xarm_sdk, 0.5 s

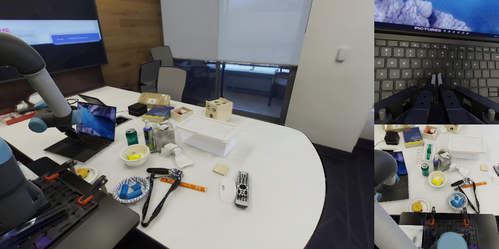R 456 481 37, 36 -15 -92, 13 -97 21, 1. Camera -52 -639 641, 75 48 -45, 52 -85 -4
arm.set_servo_cartesian([455.9, 481.2, 36.5, 166.8, -19.3, 12.2])
arm.set_gripper_position(14)

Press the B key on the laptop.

arm.set_servo_cartesian([467.7, 481.9, 47.2, 167.0, -19.4, 12.1])
arm.set_gripper_position(0)
